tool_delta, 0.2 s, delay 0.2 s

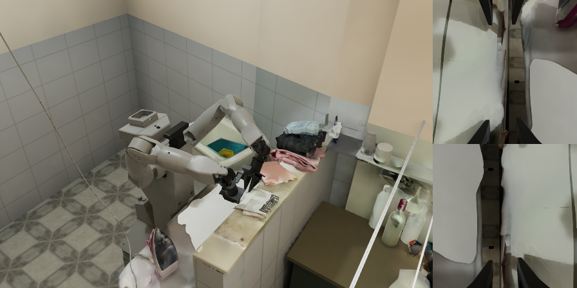R 91 1215 1306, 25 93 28, 83 -5 -55, 19. L 150 1222 1397, -36 70 -62, -83 5 55, 21. Base. Camera 1572, 0 56 83, 100 0 0

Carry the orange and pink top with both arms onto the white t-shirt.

R532501467497502488501 L518509464512498497499 B500500500
